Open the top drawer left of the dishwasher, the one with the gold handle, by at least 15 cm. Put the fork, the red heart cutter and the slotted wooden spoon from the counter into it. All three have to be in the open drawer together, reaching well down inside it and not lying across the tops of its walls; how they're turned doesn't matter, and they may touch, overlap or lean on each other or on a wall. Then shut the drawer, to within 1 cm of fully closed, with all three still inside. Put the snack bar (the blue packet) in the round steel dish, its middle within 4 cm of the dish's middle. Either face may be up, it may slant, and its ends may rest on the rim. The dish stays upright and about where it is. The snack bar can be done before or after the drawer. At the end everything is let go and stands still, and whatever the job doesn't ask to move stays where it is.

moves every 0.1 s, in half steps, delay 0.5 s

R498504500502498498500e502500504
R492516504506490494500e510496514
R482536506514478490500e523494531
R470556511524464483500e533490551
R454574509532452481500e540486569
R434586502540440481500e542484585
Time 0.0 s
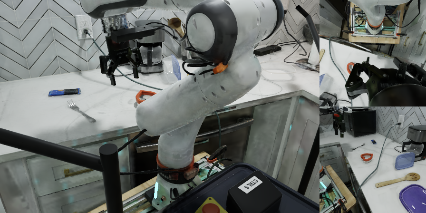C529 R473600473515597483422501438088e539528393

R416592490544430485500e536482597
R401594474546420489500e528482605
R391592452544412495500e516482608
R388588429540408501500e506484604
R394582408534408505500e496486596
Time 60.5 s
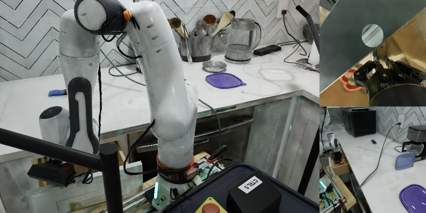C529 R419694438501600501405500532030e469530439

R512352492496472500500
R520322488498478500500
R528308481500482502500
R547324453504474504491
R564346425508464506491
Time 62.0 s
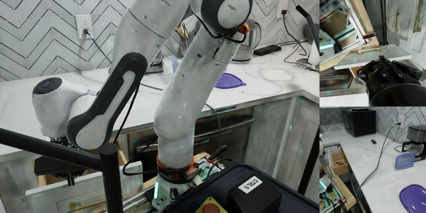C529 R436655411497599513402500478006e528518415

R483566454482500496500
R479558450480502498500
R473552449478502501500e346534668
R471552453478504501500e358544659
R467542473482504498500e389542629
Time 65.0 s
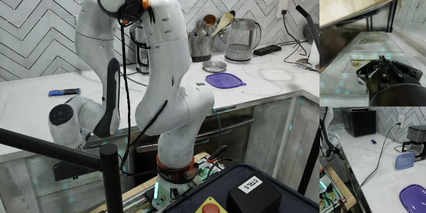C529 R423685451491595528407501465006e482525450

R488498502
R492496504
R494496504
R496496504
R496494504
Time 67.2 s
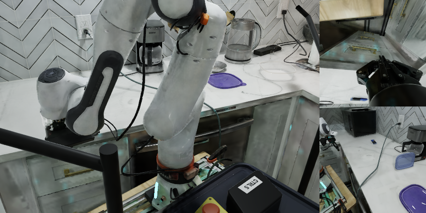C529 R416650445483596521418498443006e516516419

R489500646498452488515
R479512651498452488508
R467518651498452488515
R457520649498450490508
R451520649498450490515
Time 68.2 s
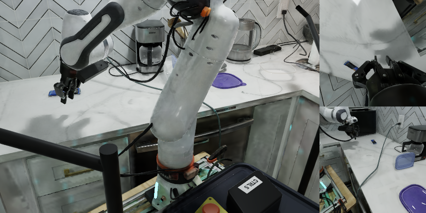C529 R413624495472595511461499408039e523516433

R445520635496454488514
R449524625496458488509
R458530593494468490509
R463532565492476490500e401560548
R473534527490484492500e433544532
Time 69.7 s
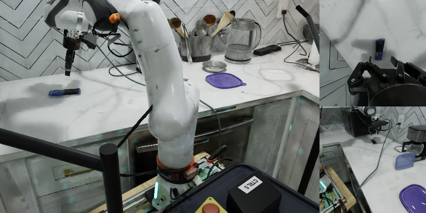C529 R398622551474597498516503401073e477529453

R500496500
R502496500
hold
hold
hold
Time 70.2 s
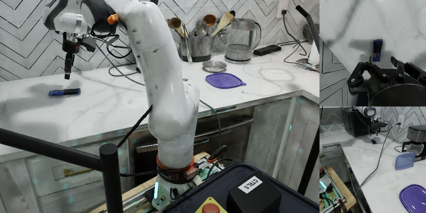C529 R398625548475597495517499401073e475530454

hold
hold
hold
hold
hold
hold
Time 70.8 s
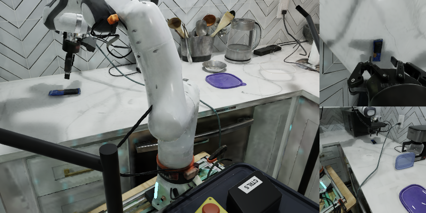C529 R398625549475597495516499401073e476530454

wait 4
R496520498
R488536498
R478564501
R468586507
R470578513
R468578519506500500500
R469572523508500502500
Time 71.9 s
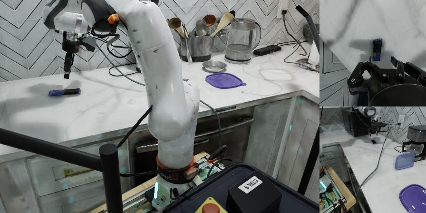C529 R397625548475597494516498401073e475530454

R471562525508498504500
R475554525508498504500
R479542524508496504500
R481534524508496504500
R483528524508496504500
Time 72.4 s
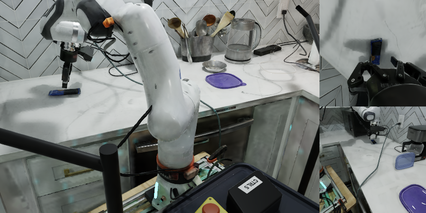C529 R394636545476597492515496401073e471533455

R483526524508496504500
R485524524508496502500
R485524524506496502500
R485522524506496502460
R487520524506496504460
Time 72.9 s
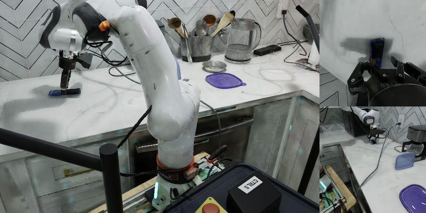C529 R392643545476597493514496401073e468536457

R487516524506496504460
R489514524508496504460
R487512524508496504460
R487512522508496504460
R490512520506496502460
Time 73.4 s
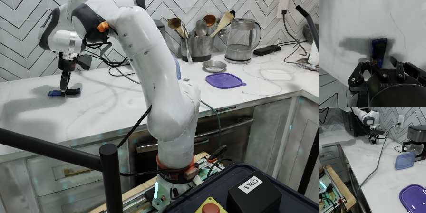C529 R391645545476597493514496401065e467537457

R494512514504498500460
R498512510
R502512506
R504512502
R506512500
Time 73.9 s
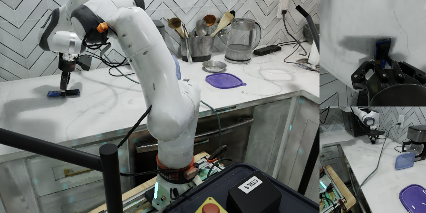C529 R390646547475597494515498401045e466538457

R508510500
R508508500
R508506500
R510504500
R508486500
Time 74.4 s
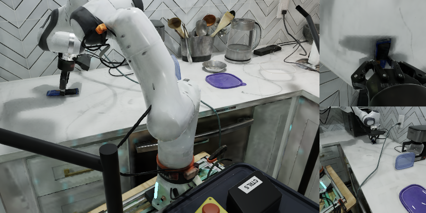C529 R389646548474596495516499401045e465538458

R508466500
R508444500
R506420498
R508418492
R510422482
R513440478496502496490
R515456476494504494490
R517468476494504494490
R517472476494504492490
R517472478494504494490
R517472478494504494490
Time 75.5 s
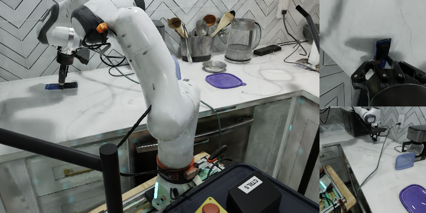C529 R388638551473596497517502401045e466537458

R514474482496504496490
R510480486
R506490490
R506500492
R504508496
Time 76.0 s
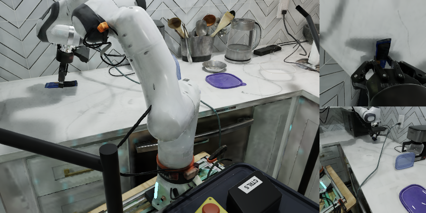C529 R388636550474596497517501401045e467537457

R504508498
R500504500
hold
R496498504
R498498504
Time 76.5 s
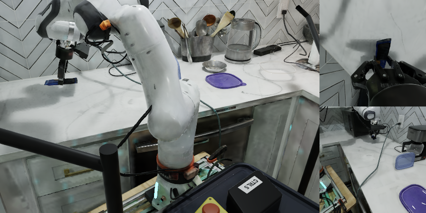C529 R389632548475597495515499401045e469535456

R498500504
R498500504
R498500504
R498500504
hold
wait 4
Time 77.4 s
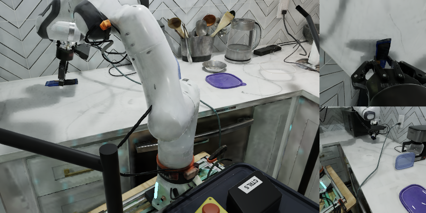C529 R390633548475597495515499401045e469534456

R526490495500506500490
R554478493500514500490
R602456484500528500490
R639436475498540500490
R663422462496548502490
R673416452496550504490
R675420452496552506490
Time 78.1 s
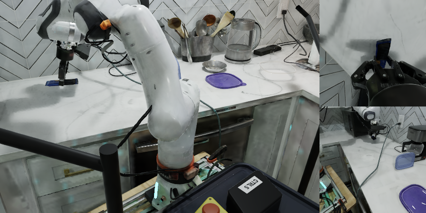C529 R391633549475597496514500401045e471533455

R673426454496552508490
R673434468496552510490
R674440482496552510490
R676448506498552510490
R677456522498552508490
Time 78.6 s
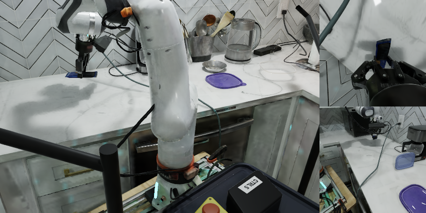C529 R417623549479598505490502401045e489523449

R675466540500554506490
R673474554500554502490
R674482564498554500490
R674486572498554500490
R676488578498556498490
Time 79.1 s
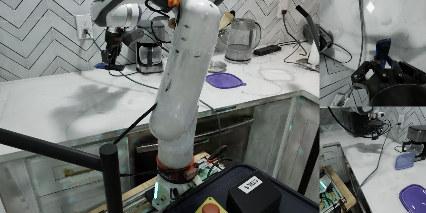C529 R450613548478597510460501408045e520517441

R678484586500556496490
R678480592500556496490
R678482598500556494490
R676482600500558494490
R676484604498558494490
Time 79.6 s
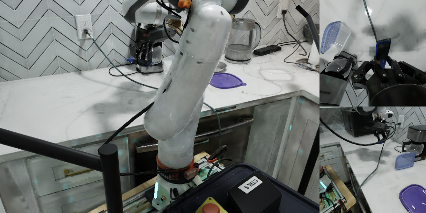C529 R482610557479596517434499425045e530517436

R676484606498558494490
R681484608498554492490
R677490614498552488490
R673498620496548486490
R659516632494548486490e385602701
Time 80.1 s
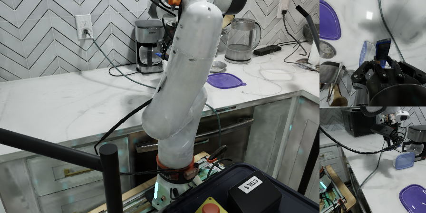C529 R514609569484596522414497450045e527518440

R647534643492546488490
R630556655490544492490
R616572663490544494490
R600588662490544496490
R586596656490544498490
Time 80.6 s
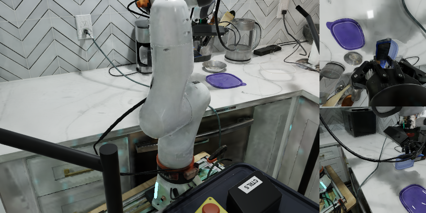C529 R546608585492595529401496484045e511522457

R559606631492530500490
R539610609492518502490
R516598580494508504490
R503582560494504506490
R493552540496500506490
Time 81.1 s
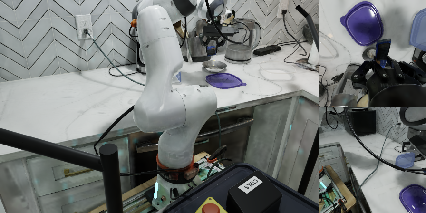C529 R571616607504596528401500514045e506541486

R487530528496500508490e532536517
R484516520498500508490
R484510516498500508490
R490510510496500506490
R490512508496500506490
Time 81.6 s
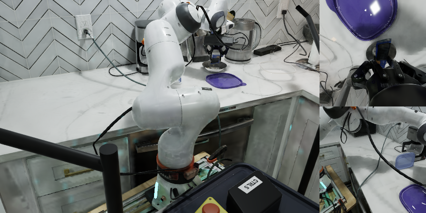C529 R580633622510596525403504525045e513560501

R492510506496500504490
R496506506
R496504506
R496502504
hold
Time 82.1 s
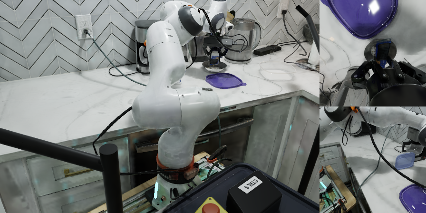C529 R578634624508596526403501525045e515563502

hold
hold
hold
hold
hold
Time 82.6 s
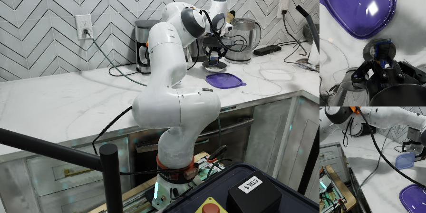C529 R578635624506597524403500525045e517564503

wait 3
R502508496
R504516494
R506522492
R506528492
R504524494
R502518498
R500510502504498500519
R500506504504498500519
R498504506504498500519
R498504506504498500513
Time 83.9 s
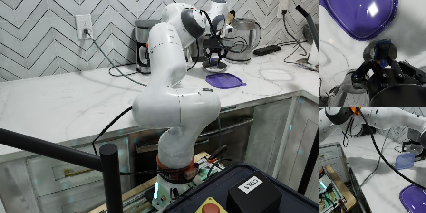C529 R578637623506597523403500525045e517565503

R496480498
R494456490
R490420480
R489388468
R487378458
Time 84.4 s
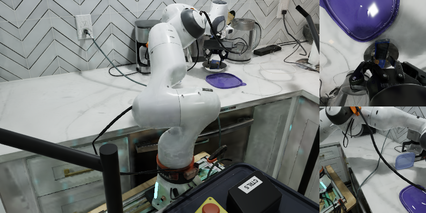C529 R579639623507597523403501526064e517564503

R483380450
R485406452494498502500
R485432456492498502500
R489464464492498502500
R491484470492500502500e500476484
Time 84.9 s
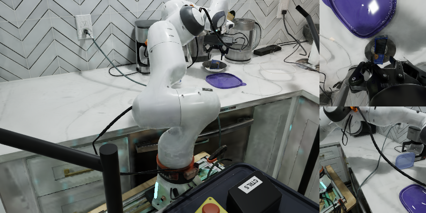C529 R579629624508596527403501526065e516561501

R495494474492500502500
R493496476492500502500
R494494482494500504500
R494492484
R496492486
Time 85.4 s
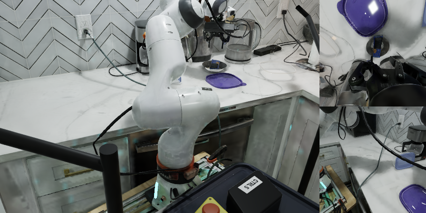C529 R577614620507596527403500525065e514553497

R496492488
R498496494
hold
hold
R500504502
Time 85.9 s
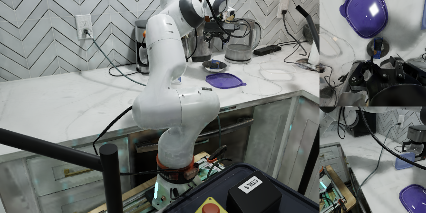C529 R577614618507597525403501524065e514552496

R502504502
hold
R504502502
hold
hold
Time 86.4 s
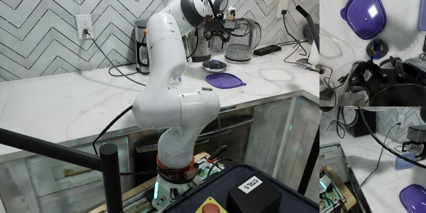C529 R576613617506597524403500524065e515551495

hold
hold
hold
hold
hold
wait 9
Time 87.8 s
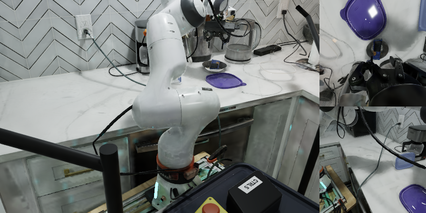C529 R576614617506597524403500524065e515551496

hold
hold
hold
hold
hold
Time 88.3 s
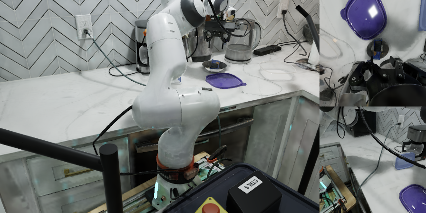C529 R577614617506597524403500524065e515551496

done
